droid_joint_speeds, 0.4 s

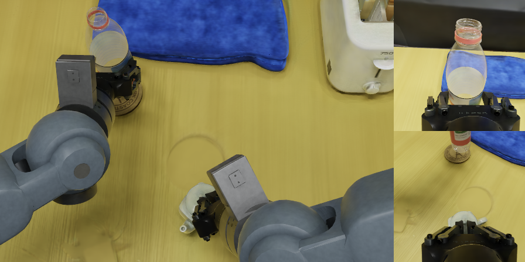R joints 34 65 -90 125 127 -4 58, 368 43 99, 42 28 -86, 56 -83 0, 8. L joints 18 -37 33 -111 -91 17 -56, 588 202 115, 78 -1 -62, 1 -100 3, 60. Camera 115 42 932, 40 2 -92, 5 -100 0

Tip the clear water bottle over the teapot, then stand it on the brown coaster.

[-0.03, 0.01, -0.03, -0.02, -0.04, 0.02, -0.01, 1.00, 0.04, -0.01, 0.00, 0.07, 0.10, 0.01, 0.07, 0.52]
